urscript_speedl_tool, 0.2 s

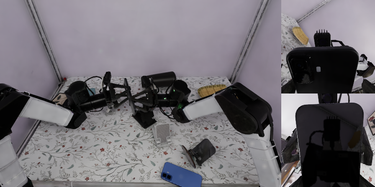R -36 459 493, -98 -12 -14, -17 87 47, 72. L -61 436 516, 95 -8 30, 9 -85 -51, 94. Camera 668, -1 65 76, 100 1 0

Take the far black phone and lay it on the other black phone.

speedl(in_tool([0.000, 0.000, 0.000, 0.00, 0.00, 0.00]), a=5) # right
rq_move(171) # right
speedl(in_tool([-0.001, 0.001, -0.001, 0.00, 0.00, 0.00]), a=5) # left
rq_move(0) # left
